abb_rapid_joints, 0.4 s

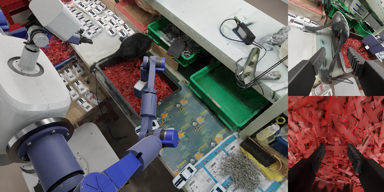R joints -4 100 42 -60 27 99 -62, 479 -17 44, 0 1 -100, 94 33 0, 37. L joints 68 56 -78 -130 -30 39 -29, 386 389 193, 76 -46 -47, -23 -85 46, 37. Camera 111 -485 1023, 31 40 -86, 80 -61 1
T_ROB_R: MoveAbsJ [-4.1,100.3,42.0,-60.5,27.4,98.8,-62.4], vmax, fine, tool0;
T_ROB_R: g_MoveTo 36.6;
T_ROB_L: MoveAbsJ [68.2,56.0,-78.5,-129.9,-29.7,38.7,-29.4], vmax, fine, tool0;
T_ROB_L: g_MoveTo 36.8;

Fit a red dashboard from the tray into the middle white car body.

T_ROB_R: MoveAbsJ [-3.2,100.3,42.5,-62.2,28.0,101.2,-61.8], vmax, fine, tool0;
T_ROB_R: g_MoveTo 31.2;
T_ROB_L: MoveAbsJ [64.4,51.4,-77.8,-129.8,-39.8,38.9,-30.3], vmax, fine, tool0;
T_ROB_L: g_MoveTo 36.1;
